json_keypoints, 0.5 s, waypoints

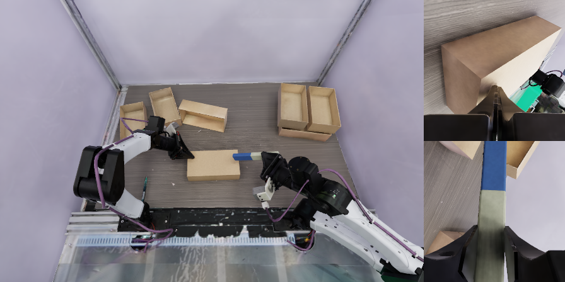R 190 -161 185, 59 61 -53, 27 47 84, 31. L 260 123 72, 14 -73 -67, 21 -64 74, 0. Camera -113 16 856, 49 2 -87, 0 -100 -3
{"right": {"points": [119.3, -233.9, 248.8, 183.1, -172.6, 163.8, 196.7, -148.5, 206.8]}, "left": {"points": [243.2, 211.0, 151.8, 261.8, 117.0, 78.9, 257.5, 129.7, 64.1]}}

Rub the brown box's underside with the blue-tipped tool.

{"right": {"points": [118.4, -235.5, 260.5, 185.2, -166.7, 187.8, 190.8, -157.3, 204.6]}, "left": {"points": [243.8, 211.3, 172.6, 264.2, 118.4, 98.7, 260.4, 131.5, 84.0]}}
